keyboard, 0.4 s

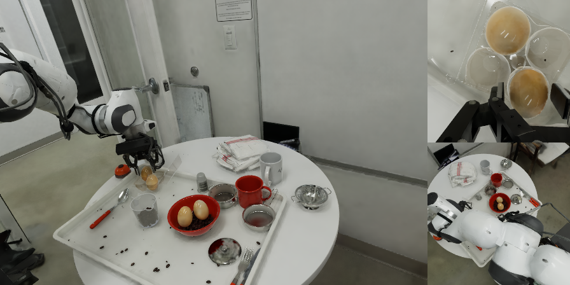R -349 564 896, 1 100 -1, -99 1 -14, 54. Camera 620, -6 46 88, 99 13 0

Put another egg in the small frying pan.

> x1
